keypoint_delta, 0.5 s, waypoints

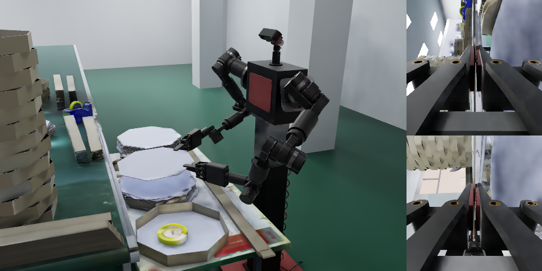R -140 756 1847, -51 3 -86, 5 100 1, 2. L -78 755 1636, -83 4 56, 5 100 1, 2. Camera 921, 0 34 94, 100 0 0

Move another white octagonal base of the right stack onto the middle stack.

R505552477503514499504505500 L508554479501500498500509498
